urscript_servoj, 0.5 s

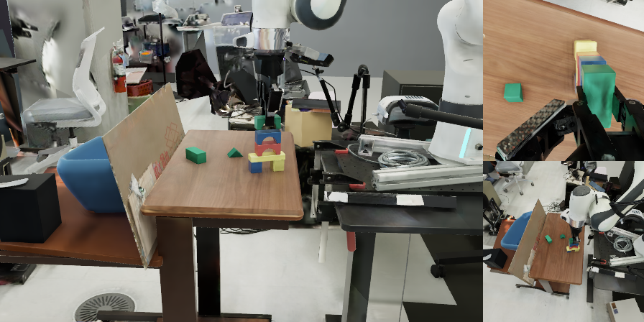R joints 10 7 0 -137 -1 145 -8, 494 96 134, 0 0 -100, -32 95 0, 29. Camera 463 1219 428, 8 -94 -34, -100 -9 0
servoj([0.1795, 0.1275, 0.0081, -2.3918, -0.0182, 2.5264, -0.1321])
rq_move(170)

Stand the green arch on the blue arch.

servoj([0.1805, 0.1483, 0.0076, -2.3945, -0.0213, 2.5476, -0.1299])
rq_move(254)
